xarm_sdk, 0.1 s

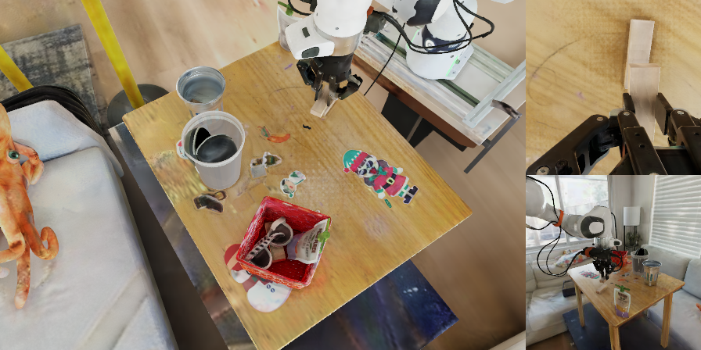R 523 10 63, -2 -1 -100, -33 94 0, 25. Camera 985 340 775, -30 -35 -89, -75 66 -1
arm.set_servo_cartesian([523.4, 10.0, 63.1, -179.8, -1.0, -160.8])
arm.set_gripper_position(242)

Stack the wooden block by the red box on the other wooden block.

arm.set_servo_cartesian([497.1, 5.4, 64.9, -180.0, -0.4, -163.8])
arm.set_gripper_position(0)
